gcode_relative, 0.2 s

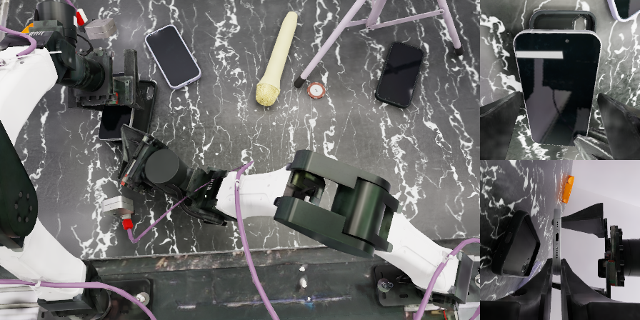R 304 246 63, 53 80 -28, 2 32 95, 8. L 374 263 59, 29 -28 -91, -13 -96 26, 87. Camera -5 35 798, 32 -1 -95, -5 -100 -1

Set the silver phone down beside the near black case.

T1 G91 G1 X0.4 Y-1.0 Z-1.3 A-0.3 B0.1 C-0.2 S0.0
T2 G91 G1 X0.8 Y0.0 Z0.6 A-0.1 B-0.2 C0.0 S87.4
